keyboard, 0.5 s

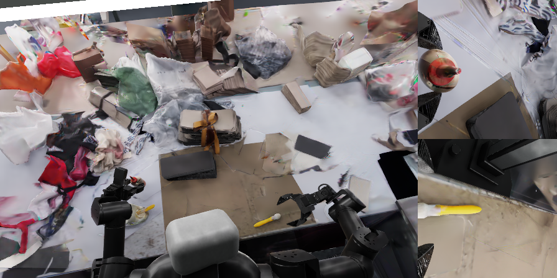R 362 1175 216, -65 72 -24, -34 0 94, 92. L -372 1154 376, 19 79 58, 95 0 -31, 57. Camera 1247, 0 88 48, 100 0 0

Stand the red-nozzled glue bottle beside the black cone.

R> x1 L> f46 x21
